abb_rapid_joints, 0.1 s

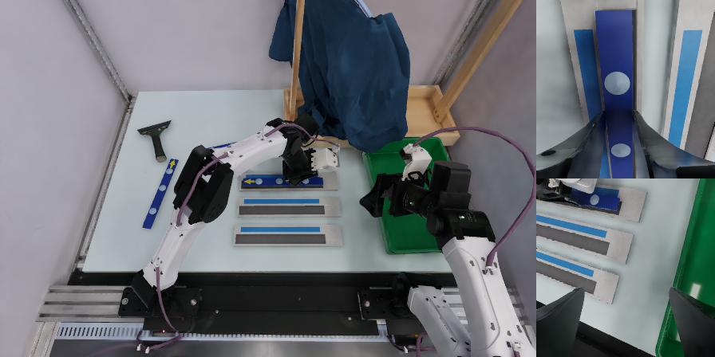R joints -5 45 38 -36 -27 -2, 226 -247 171, 69 40 -60, 28 -91 -29, 88. L joints -43 138 116 -52 16 45, 359 -57 38, 1 -38 -92, -100 0 -1, 26. Camera -126 11 858, 51 2 -86, 1 -100 -2
T_ROB_R: MoveAbsJ [-5.1,44.7,37.9,-35.9,-27.2,-1.6], vmax, fine, tool0;
T_ROB_R: g_MoveTo 87.6;
T_ROB_L: MoveAbsJ [-42.9,137.9,116.1,-52.4,15.6,45.0], vmax, fine, tool0;
T_ROB_L: g_MoveTo 25.7;

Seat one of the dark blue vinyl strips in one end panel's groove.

T_ROB_R: g_MoveTo 88.0;
T_ROB_L: MoveAbsJ [-42.9,138.0,115.8,-52.2,15.3,44.7], vmax, fine, tool0;
T_ROB_L: g_MoveTo 0.0;
